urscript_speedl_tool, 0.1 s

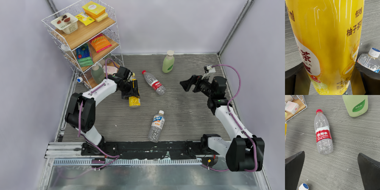R 253 748 515, -49 25 83, 84 38 39, 88. L -64 860 481, 40 87 27, 91 -41 -4, 57. Camera 959, -1 87 50, 100 1 0

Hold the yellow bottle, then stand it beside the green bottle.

speedl(in_tool([-0.019, -0.092, 0.034, 0.76, -0.01, -0.31]), a=5) # right
rq_move(0) # right
speedl(in_tool([0.003, 0.075, -0.005, -0.63, 0.32, 0.67]), a=5) # left
rq_move(207) # left
